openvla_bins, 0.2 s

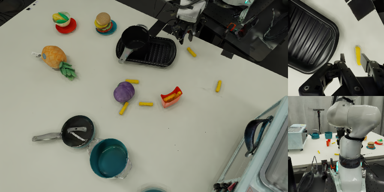R 170 -228 779, 4 43 90, 93 -35 12, 36. Camera 665, -1 -45 -89

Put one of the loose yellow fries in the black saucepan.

136 131 130 128 124 121 104
